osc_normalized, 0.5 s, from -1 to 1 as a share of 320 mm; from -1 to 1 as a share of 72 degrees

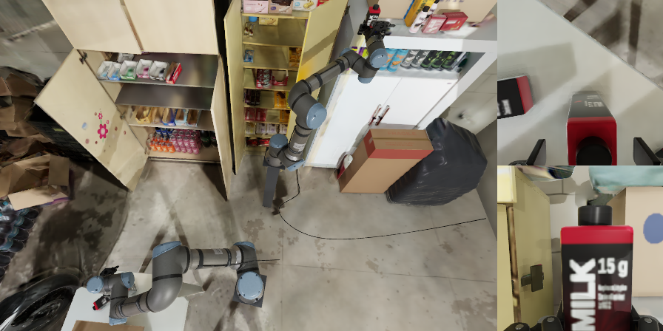R -360 -922 945, 12 -99 -1, -99 -12 -1, 51. L 718 586 119, 0 0 -100, -74 -68 0, 80. Camera -11 518 1725, 11 -48 -87, -98 -22 0

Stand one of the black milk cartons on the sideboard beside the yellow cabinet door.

[0.011, -0.080, -0.052, -0.002, 0.002, 0.000, 0.76, 0.002, 0.001, -0.033, 0.000, 0.000, 0.000, -0.83]
